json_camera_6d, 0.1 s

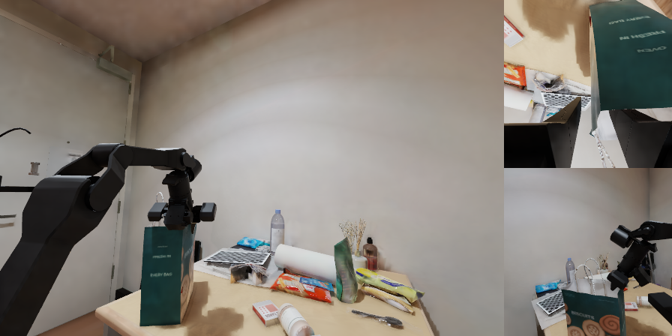R -202 192 627, -1 89 45, -100 -1 -2, 31. Camera 387, 3 -99 10
{"arm": {"position": [-0.202, 0.192, 0.627], "rotation": [0.013, 0.447, -0.894, -1.000, -0.006, -0.017], "gripper": 0.031}}

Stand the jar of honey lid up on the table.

{"arm": {"position": [-0.202, 0.189, 0.624], "rotation": [0.013, 0.443, -0.897, -1.000, -0.006, -0.017], "gripper": 0.030}}
